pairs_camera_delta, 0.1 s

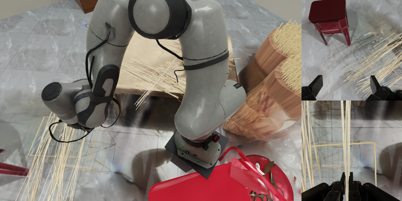R -318 146 816, 0 50 87, 100 8 -4, 8. L -497 284 318, -38 19 91, 61 -68 40, 88. Camera 1219, 0 -50 -86

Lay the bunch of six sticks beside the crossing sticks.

R: position x=+7 y=-3 z=-7 rotation rx=+0.0 ry=-0.5 rz=-0.9 grip=-8 | L: grip=+1
